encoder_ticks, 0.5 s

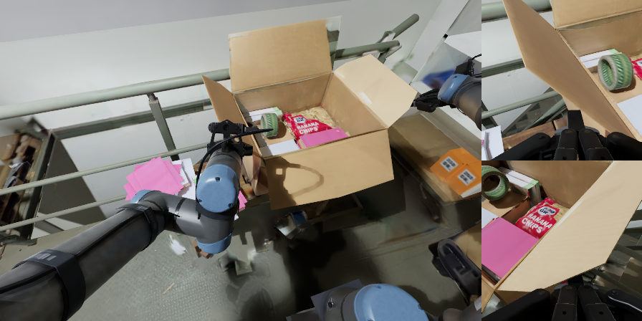R joints -138 -119 -82 -62 142 -81, 516 -771 323, 64 46 -62, 58 -82 -1, 0. L joints -120 -102 -122 12 99 -6, 511 -106 337, 80 -29 -52, -35 -94 0, 1. Camera 69 0 842, 58 -18 -80, -29 -96 0
473,693,1117,1345,3659,1126,0,680,890,661,2186,3171,1980,1

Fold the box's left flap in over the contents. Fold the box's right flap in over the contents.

491,742,1076,1360,3656,1155,0,629,870,726,2138,3215,1953,0
